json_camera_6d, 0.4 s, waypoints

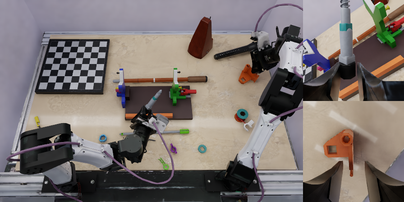R 467 -146 1078, -25 2 97, 87 -44 23, 36. L -18 34 892, 30 -84 45, 85 45 28, 25. Camera 957, -1 -48 -88
{"right": {"position": [0.467, -0.146, 1.078], "rotation": [-0.427, -0.900, -0.086, 0.870, -0.435, 0.230], "gripper": 0.036}, "left": {"position": [-0.018, 0.034, 0.892], "rotation": [0.436, -0.298, -0.849, 0.849, 0.450, 0.278], "gripper": 0.025}}

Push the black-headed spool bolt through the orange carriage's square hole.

{"right": {"position": [0.460, -0.137, 1.101], "rotation": [-0.431, -0.899, -0.082, 0.866, -0.437, 0.242], "gripper": 0.036}, "left": {"position": [-0.018, 0.034, 0.892], "rotation": [0.434, -0.298, -0.850, 0.850, 0.449, 0.276], "gripper": 0.013}}
